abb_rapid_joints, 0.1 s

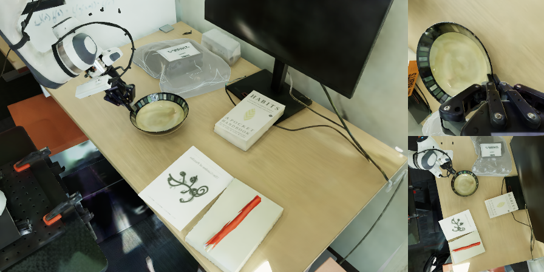R joints 60 41 -38 -131 -29 169 21, 520 127 57, 28 -39 -88, -53 70 -48, 6. Camera 137 -711 861, 44 52 -73, 77 -64 0
MoveAbsJ [59.6,41.3,-37.9,-131.2,-29.4,169.3,20.5], vmax, fine, tool0;
g_MoveTo 6.0;

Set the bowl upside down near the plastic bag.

MoveAbsJ [56.1,36.4,-35.7,-132.3,-28.6,168.5,16.4], vmax, fine, tool0;
g_MoveTo 0.1;
